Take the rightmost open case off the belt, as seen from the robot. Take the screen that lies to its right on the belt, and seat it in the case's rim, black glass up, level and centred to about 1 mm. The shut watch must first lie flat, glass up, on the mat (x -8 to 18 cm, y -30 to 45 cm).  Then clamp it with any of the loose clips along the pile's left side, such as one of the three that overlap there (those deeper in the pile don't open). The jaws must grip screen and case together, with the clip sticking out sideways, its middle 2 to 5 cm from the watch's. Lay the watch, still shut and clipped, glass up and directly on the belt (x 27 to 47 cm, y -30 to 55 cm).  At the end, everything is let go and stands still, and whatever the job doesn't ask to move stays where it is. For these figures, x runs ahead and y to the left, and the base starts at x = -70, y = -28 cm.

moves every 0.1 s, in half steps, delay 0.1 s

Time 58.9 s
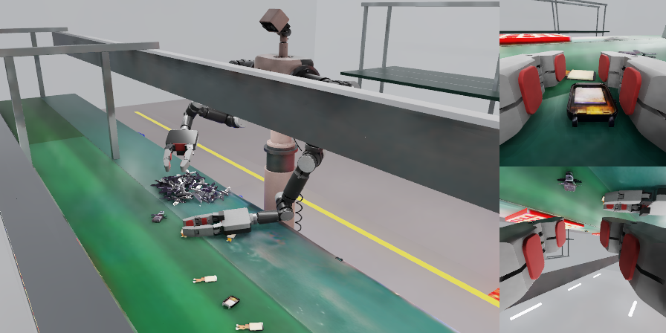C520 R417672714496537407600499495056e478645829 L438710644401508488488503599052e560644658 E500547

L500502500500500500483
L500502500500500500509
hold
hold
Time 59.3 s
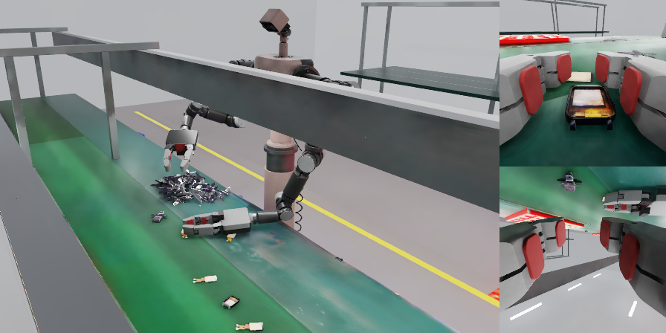C520 R417672714496537407600499495056e478645830 L437709644401508488488504599032e560644659 E500547

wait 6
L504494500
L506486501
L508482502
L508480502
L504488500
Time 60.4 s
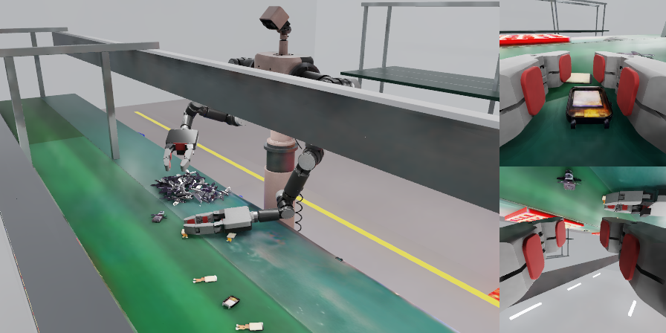C520 R417671714496536407600499495056e478643830 L439708645401509488488504599035e561642659 E500547

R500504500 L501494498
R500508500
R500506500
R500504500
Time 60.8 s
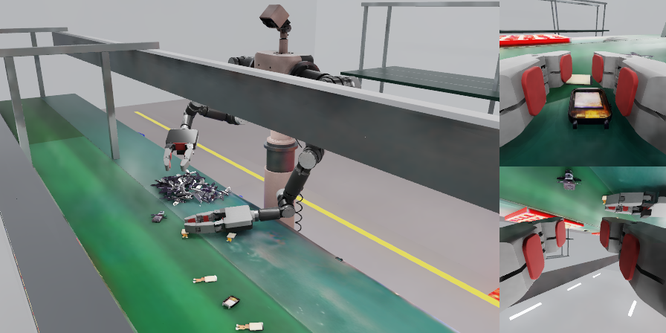C520 R417671714496536407600499495056e478641830 L439707644401509488488504599033e561641659 E500547

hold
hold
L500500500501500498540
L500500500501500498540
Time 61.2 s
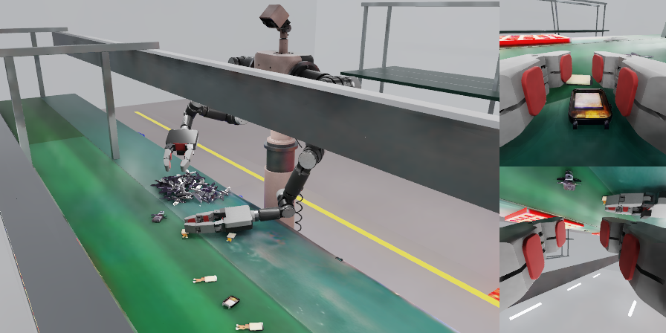C520 R417671714496536407600499495056e479641830 L439707644401509488488504599062e561641659 E500547

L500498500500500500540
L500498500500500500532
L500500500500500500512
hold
